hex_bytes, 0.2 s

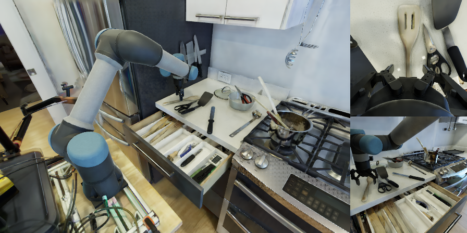R 12 604 1098, 0 100 0, 30 0 -96, 85. Camera 641, -2 58 82, 100 3 0

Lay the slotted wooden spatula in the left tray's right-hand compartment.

8008067FD800800800003
